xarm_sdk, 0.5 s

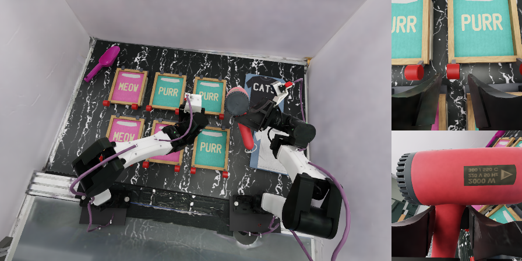R 282 -181 261, 34 94 8, 55 -13 -82, 54. L 355 -24 66, 85 -8 -52, -10 -100 -1, 47. Camera 38 -43 856, 30 0 -95, 4 -100 1
right.set_servo_cartesian([282.2, -180.8, 261.0, -84.1, -34.1, -23.4])
right.set_gripper_position(524)
left.set_servo_cartesian([355.5, -23.7, 66.4, -179.4, -58.5, -6.1])
left.set_gripper_position(463)

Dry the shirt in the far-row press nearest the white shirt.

right.set_servo_cartesian([284.8, -183.1, 258.7, -84.2, -32.9, -24.2])
right.set_gripper_position(338)
left.set_servo_cartesian([368.4, -25.3, 56.5, -180.3, -59.7, -4.4])
left.set_gripper_position(467)
